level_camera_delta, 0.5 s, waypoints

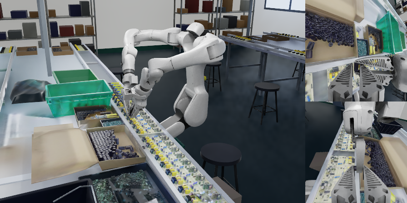R -119 683 1675, 9 75 -65, -93 -18 -33, 34. L -118 684 1663, -32 82 48, -19 -55 81, 26. Camera 826, 0 34 94, 100 0 0

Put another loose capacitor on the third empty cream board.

R500500500500500500496 L502492495499500501501
